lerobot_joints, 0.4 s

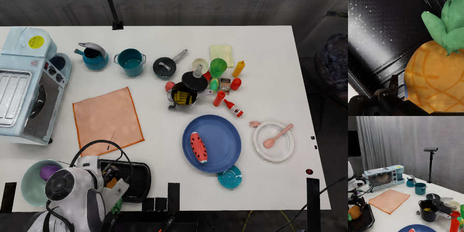R joints 25 -3 -10 -164 -4 161 -32, 344 97 43, 0 -1 -100, -78 63 -1, 89. Camera 345 -165 882, 32 0 -95, 0 -100 0
{"j1.pos": 25.1, "j2.pos": -2.7, "j3.pos": -9.9, "j4.pos": -163.6, "j5.pos": -4.0, "j6.pos": 161.0, "j7.pos": -31.7, "grip.pos": 100}

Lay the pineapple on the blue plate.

{"j1.pos": 26.6, "j2.pos": -2.5, "j3.pos": -10.8, "j4.pos": -163.8, "j5.pos": -2.0, "j6.pos": 162.1, "j7.pos": -32.3, "grip.pos": 51}
